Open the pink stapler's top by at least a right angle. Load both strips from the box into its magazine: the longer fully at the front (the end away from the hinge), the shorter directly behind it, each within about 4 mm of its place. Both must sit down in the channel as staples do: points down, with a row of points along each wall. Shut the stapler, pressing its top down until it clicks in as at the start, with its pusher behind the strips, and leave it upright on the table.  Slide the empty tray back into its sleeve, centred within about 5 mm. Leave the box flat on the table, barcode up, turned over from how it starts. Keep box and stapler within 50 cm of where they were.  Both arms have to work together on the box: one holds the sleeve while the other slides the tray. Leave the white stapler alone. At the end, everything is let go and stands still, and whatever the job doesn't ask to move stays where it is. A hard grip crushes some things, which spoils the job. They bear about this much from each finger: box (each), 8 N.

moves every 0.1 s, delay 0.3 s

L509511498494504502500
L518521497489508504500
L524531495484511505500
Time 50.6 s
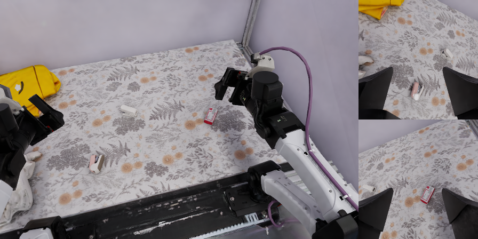C555 R538644382479525595594530513091 L401646348480543588586465537092

L527536494481513507500
L525536492480513508500
L524536491481513509500
L523534491481513509500
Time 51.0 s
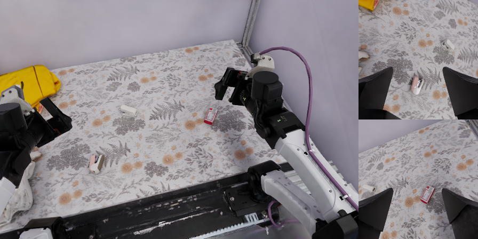C555 R538644382479525595594530513091 L408653347487553584590471532092

L523531492482513509500
L522531493482512509500
L521529494483513509500
L516526496485512508491
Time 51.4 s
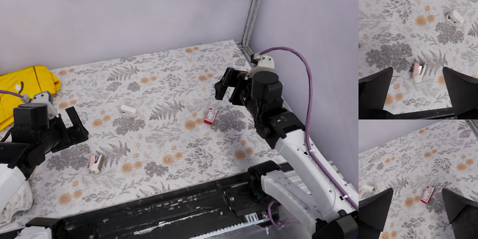C555 R538644382479525595594530513091 L417665344495569572596483523092

L511521499487511507491
L507515502490509506494
L505505503495507504500
L504503504497507503486
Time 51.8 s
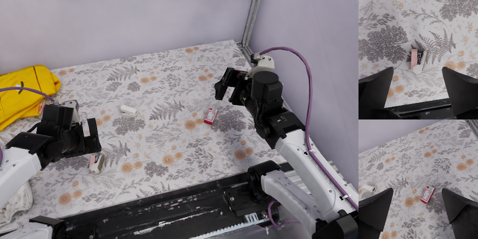C555 R538644382479525595594530513091 L423677341498582557599493513084

L503502504497507502486
L503505504496507502490
L503505505496506502500
L504502505497506501500
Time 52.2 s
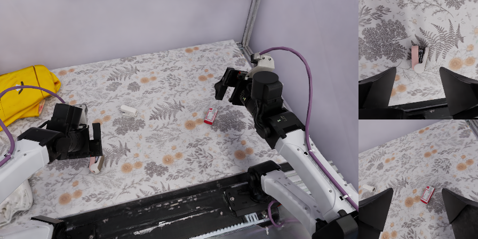C555 R538644382479525595594530513091 L423681340497586551600498509070

L504501506498506500500
L504500507499506500500
L505500507499505500500
L505497508500504500500
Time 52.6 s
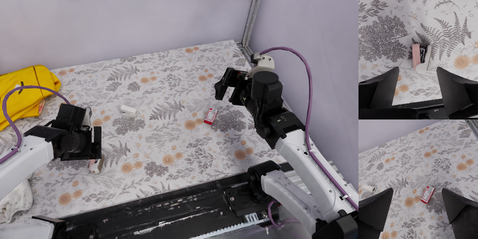C555 R538644382479525595594530513091 L423685339497589546600501505070

L505495508501503499500
L504492509503503499500
L504491509503503499500
L504491509503503499500
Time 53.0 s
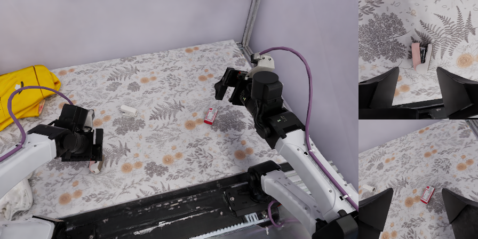C555 R538644382479525595594530513091 L423687339497590543600502503070

L504491509503502499500
L504493508503502499500
L503496505
L501499502
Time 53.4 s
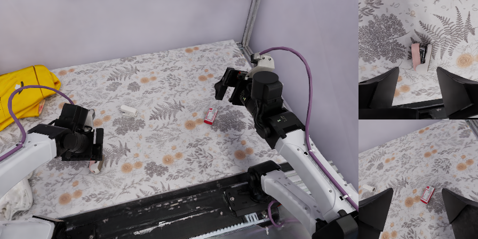C555 R538644382479525595594530513091 L423686340498590544600502501070

hold
hold
L503505500
L505512500500502500500
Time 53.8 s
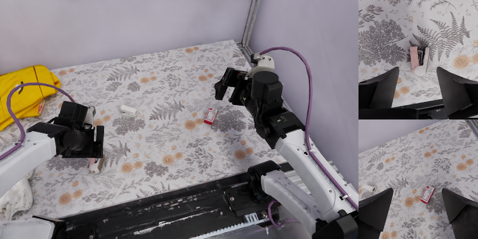C555 R538644382479525595594530513091 L424685341499589545600501500070

L504512499
L502511497
L500518494
L499525493497500500500
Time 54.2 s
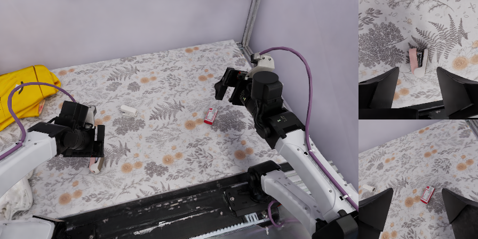C555 R538644382479525595594530513091 L425685343500588547600501499070

L499525492496500501500
L499525492497500501500
L499521494
L499521494
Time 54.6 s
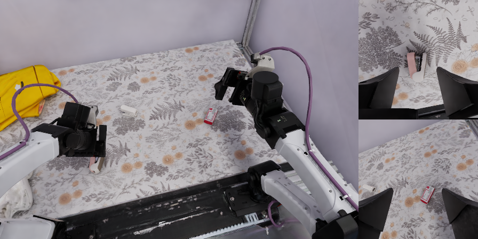C555 R538644382479525595594530513091 L425689343500589546600501498070

L498519493
L498518494
L498517493
L498519493
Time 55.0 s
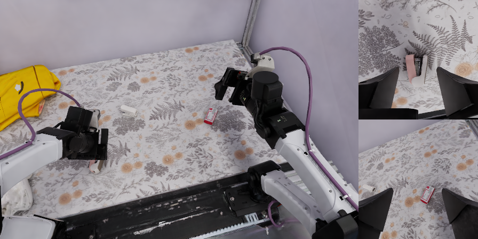C555 R538644382479525595594530513091 L425692343500588547600501498070

L498519492497499500500
L498517492497499500500
L498513491
L498511491
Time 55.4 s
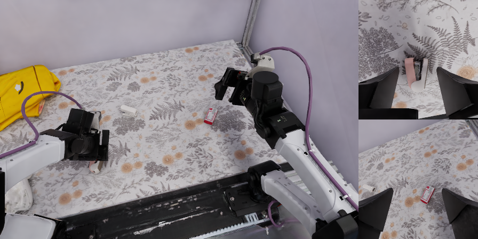C555 R538644382479525595594530513091 L425695344501588547600500498070

L498510490
L497510489497499501500
L497510489497499501500
L497509490497499501500
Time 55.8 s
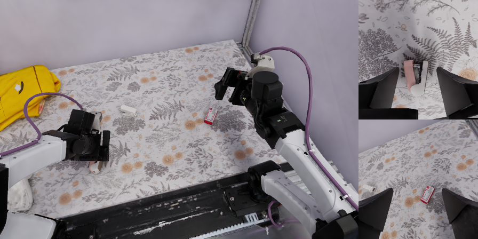C555 R538644382479525595594530513091 L425696345501588548600500498070

L498505494
L499501498
hold
hold
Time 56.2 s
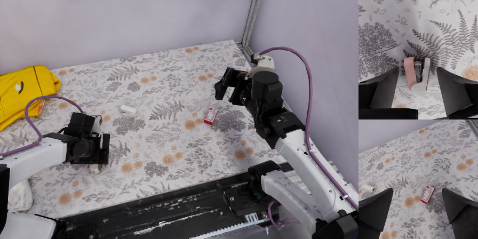C555 R538644382479525595594530513091 L425698342500589545600501498070

L500500500500500500494
L501500500500500500494
L500500500500500500488
L500500500500500500488
L500500500500500500488
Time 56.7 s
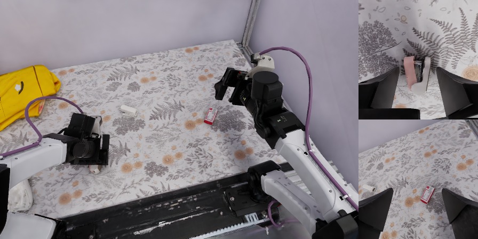C555 R538644382479525595594530513091 L425698342500589545600501498065

L500500500500500500488
L500500500500500500491
L500500500500500500495
hold
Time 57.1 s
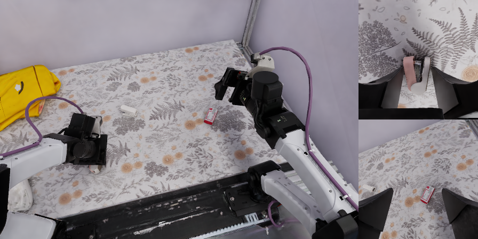C555 R538644382479525595594530513091 L425698342500589545600501498049

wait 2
L500500500500500500494
L500500500500500500494
L500500500500500500488
L500500500500500500488
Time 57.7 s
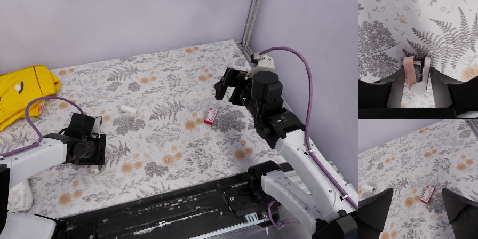C555 R538644382479525595594530513091 L425698342500589545600501498042

L500500500500500500488
L499500499500500500488
L499500499500500500494
L499500499500500500494
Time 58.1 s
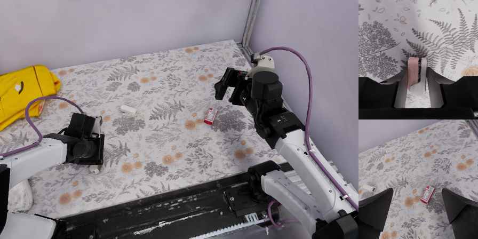C555 R538644382479525595594530513091 L425698342501589545600500498032

L499500499500500500494
L499500499500500500504
hold
hold
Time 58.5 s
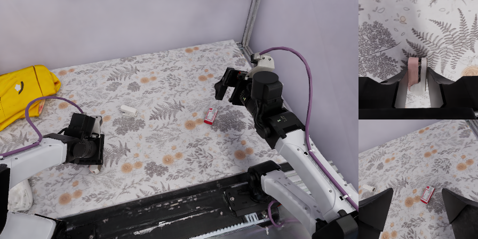C555 R538644382479525595594530513091 L425698342501589546600500498032

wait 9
L504488499
L508476499
L522477498
L536477503
L545483505503497500500
L531489505502495500500
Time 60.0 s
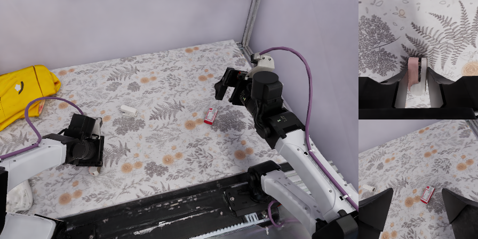C555 R538644382479525595594530513091 L426696339501590543600501497032

L530492507502493500500
L532494507502493500500
L541493507502494501500
L535492508503495500500
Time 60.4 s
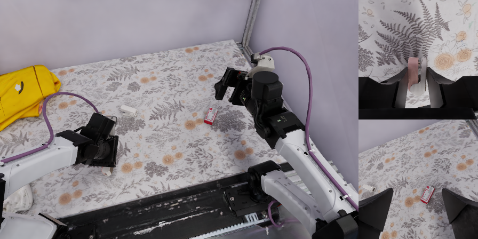C555 R538644382479525595594530513091 L439694338502590543600500494032

L534493508503494500500
L535495507503493500500
L537495507503494500500
L529502507503496500500
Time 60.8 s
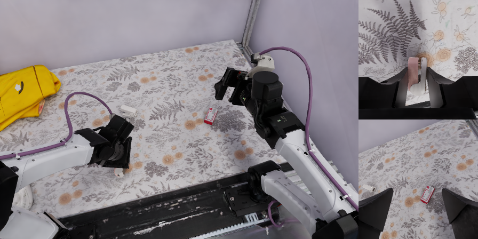C555 R538644382479525595594530513091 L450694337502590543600501494032

L515507509504495500500
L505509511504495500500
L504510512504496500500
L503507511504497500500
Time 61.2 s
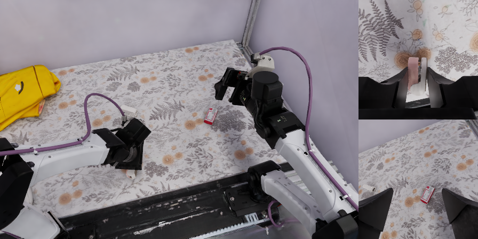C555 R538644382479525595594530513091 L458696335501591542600501495031

L502505509504497500500
L502502509504497500500
L502501509503498500500
L502500509503498500500
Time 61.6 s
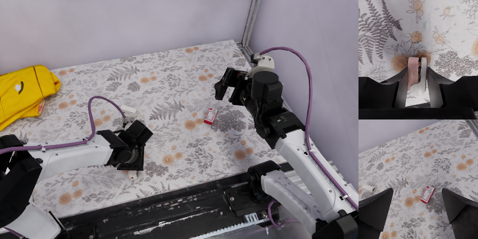C555 R538644382479525595594530513091 L459698336500590543600501497031

L502500508503498501500
L502499507503498501500
L502499506502499500517
L501499505501499500517
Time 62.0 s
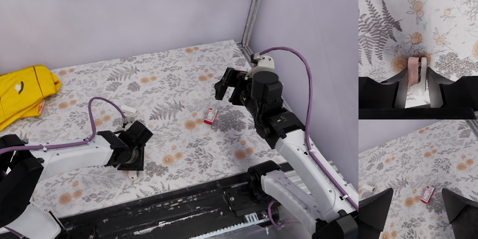C555 R538644382479525595594530513091 L459698337500590544600501498031

L501499503500500500514
L503497502
L503497501
L502497501
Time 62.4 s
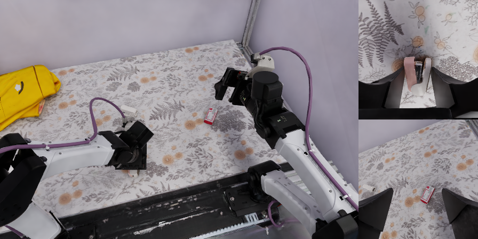C555 R538644382479525594594530513091 L458699338498589545600502500048

hold
L500498500500500500519
L501499499500500500519
L500499499500500500513
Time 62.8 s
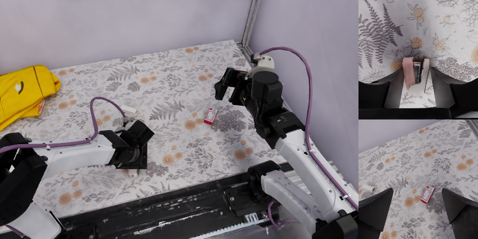C555 R538644382479525594594530513091 L459699338499589545600502500048

hold
hold
hold
hold
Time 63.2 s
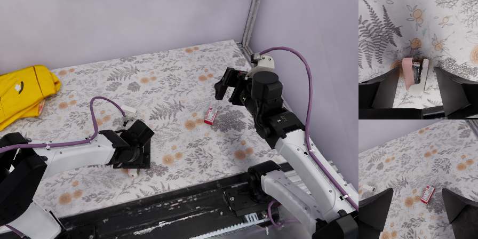C555 R538644382479525594594530513091 L459698339499589546600502500066

L499497499
L499495499
L499481499
L501466500
L501453501
L500448500
L497465496
L493484493
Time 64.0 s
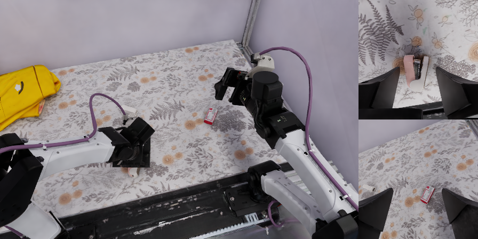C555 R538644382479525594594530513091 L460692339499589546600501500066

L492498492497501503500
L494501494498501502500
L496500497
L497499498
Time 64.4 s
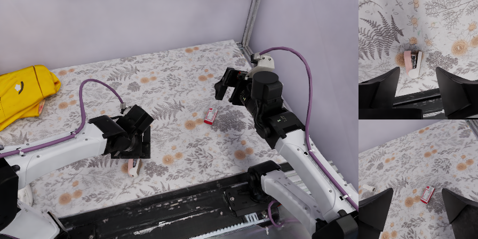C555 R538644382479525594594530513091 L460683339499589546600501500066

L498499498
L498499499
L498500499
L498501499
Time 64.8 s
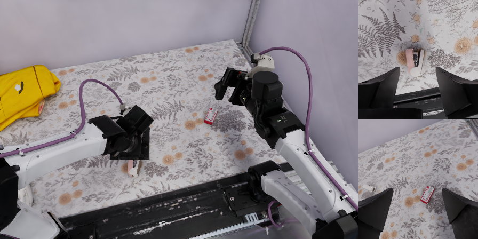C555 R538644382479525594594530513091 L460683339499589546600501500066

L498502499
L498502499
L499503499
hold
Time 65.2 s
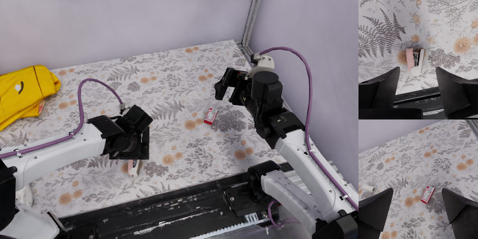C555 R538644382479525594594530513091 L460682339499589546600501499066

hold
hold
hold
R489506494495500499500 L486500496
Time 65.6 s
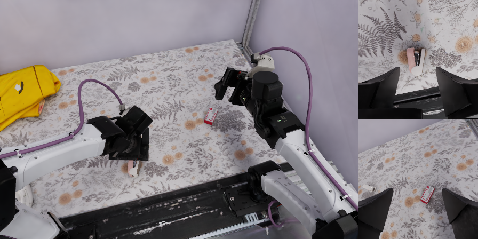C555 R538644382479525594594530513091 L459683338499589546600502499066

R478512489490499497500 L472500493
R471516485485500496500 L462499490
R474515485483503495500 L461496491
R479513486484506495500 L463497491
R482512486485507496500 L465500491500503499500
R482514485484508496495 L464500491500503500500
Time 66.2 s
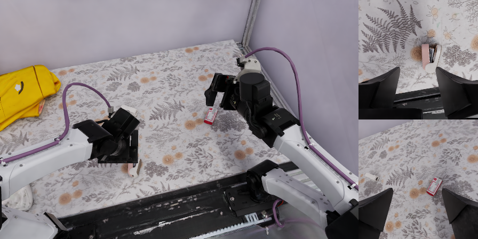C555 R527650378473538589594528517091 L448683335497589545600502502066

R481513485484508495495 L464500490500504500500
R480512485485507495500 L464500489499504500500
R479513485485507495500 L463501488499505500500
R479515484484507495500 L462502487498505500500
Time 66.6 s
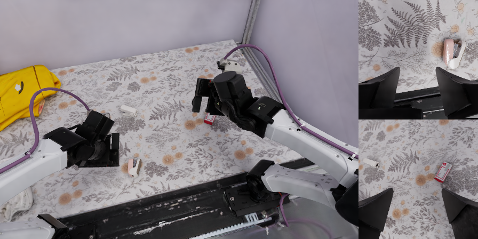C555 R517655372475554580596525513087 L435682332497589546600501504066

R479511484485507496500 L464503486497506500500
R476512483484506495495 L478503489497507500500
R475514482483505494495 L493503494497508500500
R478513483485505495500 L504504496497507500500
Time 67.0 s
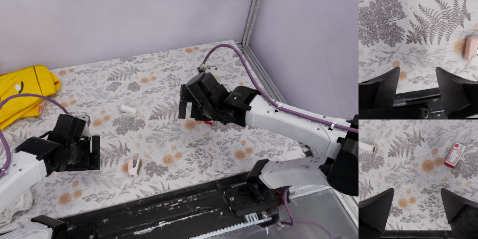C555 R507662367478569569597521509087 L420682329496588547600501506066

R476514480484504495500 L506504498497505499500
R474515477482503495500 L506504498497504499500
R475513479483502495500 L505504498498503499500
R473515478482502495495 L504503498498502499500
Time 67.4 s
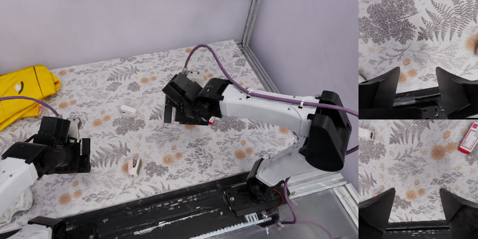C555 R498667363484579559598517504083 L417682328497588547600501503066

R474516476481502494495 L503503499
R476513476482502494500 L502502499
R474515475481501494500
R475515473480501493500
